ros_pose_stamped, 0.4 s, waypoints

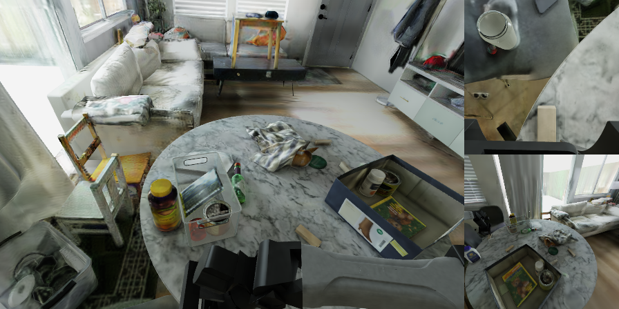R 392 333 34, 22 29 -93, 79 -61 0, 47. Camera 295 453 604, 59 -51 -63, -61 -79 6
pose: {position: {x: 0.3916, y: 0.3330, z: 0.0345}, orientation: {x: -0.881, y: -0.435, z: -0.167, w: 0.080}}
gripper: {position: 0.0470}

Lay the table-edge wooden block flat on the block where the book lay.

pose: {position: {x: 0.4002, y: 0.3328, z: 0.0226}, orientation: {x: -0.881, y: -0.432, z: -0.174, w: 0.082}}
gripper: {position: 0.0466}
